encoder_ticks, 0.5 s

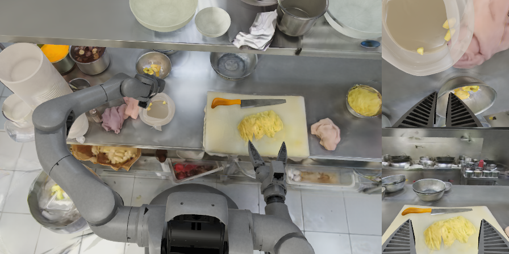R joints -127 4 9 -164 5 -17 7, 343 -261 212, 94 0 -35, 0 -100 1, 119. L joints -41 53 111 -102 67 -31 -41, 652 200 106, 57 -3 -82, 27 95 15, 20. Camera -47 6 1294, 38 2 -93, 6 -100 0
601,2095,2149,187,2100,1853,2126,119,1581,2647,3310,893,2812,1697,1587,20

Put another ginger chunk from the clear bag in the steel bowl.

601,2095,2149,187,2100,1853,2126,119,1591,2603,3263,980,2662,1515,1600,20
